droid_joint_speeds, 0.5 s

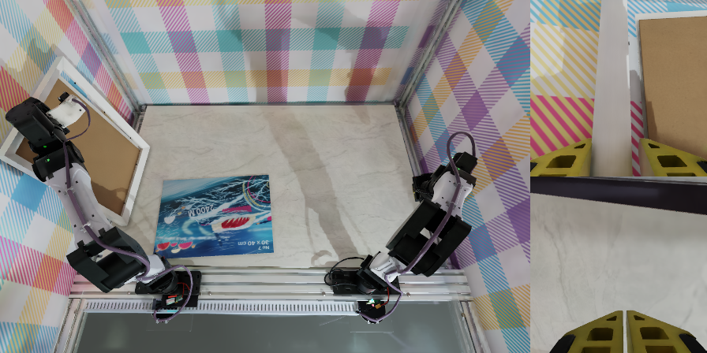R joints -41 84 59 -46 -13 45, 261 -489 107, 37 -5 -93, -93 -10 -36, 0. L joints 37 76 80 -10 -2 81, 350 573 424, 77 62 -12, 0 -19 -98, 27. Camera -167 -23 960, 50 3 -86, 0 -100 -3

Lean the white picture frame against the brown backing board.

[0.00, 0.00, 0.00, 0.00, 0.00, 0.00, 1.00, 0.02, 0.01, 0.01, -0.01, 0.02, 0.00, 0.12]
